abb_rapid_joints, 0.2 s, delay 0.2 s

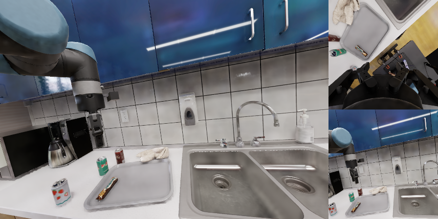R joints -205 -117 113 -86 -91 17, 327 -10 317, -1 -1 -100, -68 -74 1, 85. Camera 47 -309 429, 97 22 -11, 20 -97 -14
MoveAbsJ [-205.1,-116.7,113.5,-86.5,-90.9,17.5], vmax, fine, tool0;
g_MoveTo 84.9;

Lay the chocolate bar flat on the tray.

MoveAbsJ [-198.8,-108.2,116.5,-98.0,-90.6,12.4], vmax, fine, tool0;
